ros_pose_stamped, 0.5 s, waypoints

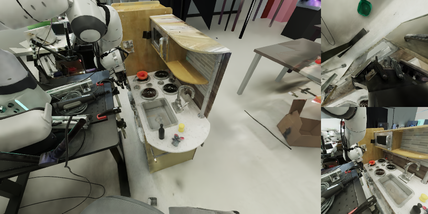R 396 370 -29, 9 -5 -99, 58 82 1, 40. Camera 431 -603 662, 19 68 -71, 96 -27 0
pose: {position: {x: 0.3957, y: 0.3696, z: -0.0286}, orientation: {x: 0.302, y: 0.952, z: -0.012, w: 0.052}}
gripper: {position: 0.0400}

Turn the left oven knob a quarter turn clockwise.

pose: {position: {x: 0.3980, y: 0.3587, z: -0.0408}, orientation: {x: 0.305, y: 0.951, z: -0.010, w: 0.054}}
gripper: {position: 0.0403}
